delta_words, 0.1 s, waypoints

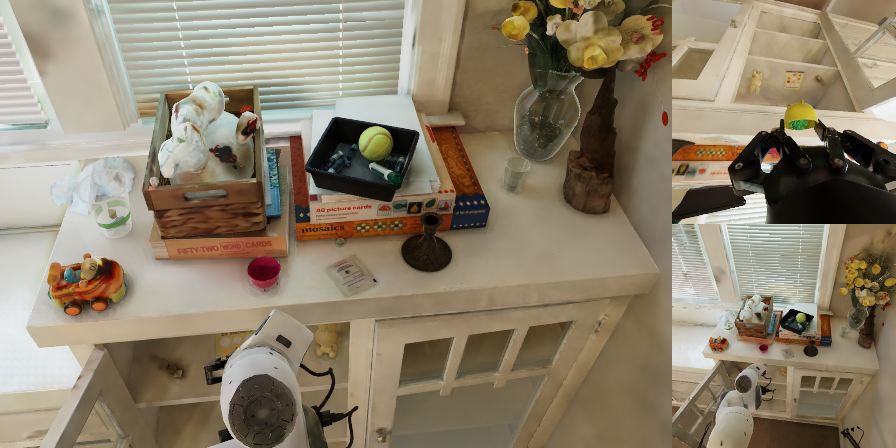R -133 779 484, -18 74 65, -96 0 -27, 56. Camera 1170, 0 71 71, 100 0 0

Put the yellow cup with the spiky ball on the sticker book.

R left 30 down 50 away 10 ccw 1 close 39
